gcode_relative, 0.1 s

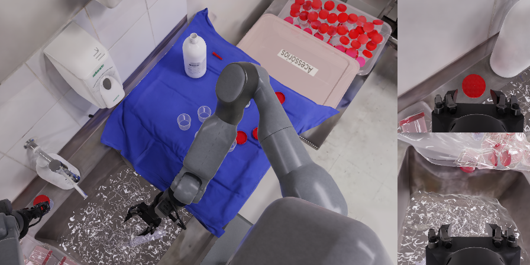R 392 79 286, 31 65 -69, 94 -9 34, 67. L 668 210 365, 34 -23 -91, -57 -82 -1, 65. Camera 148 26 1498, 21 -28 -94, -80 -60 0

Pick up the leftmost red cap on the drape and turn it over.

T1 G91 G1 X0.0 Y0.0 Z0.0 A0.0 B0.0 C0.0 S67.7
T2 G91 G1 X-10.6 Y0.6 Z8.5 A-0.3 B0.1 C0.2 S65.9
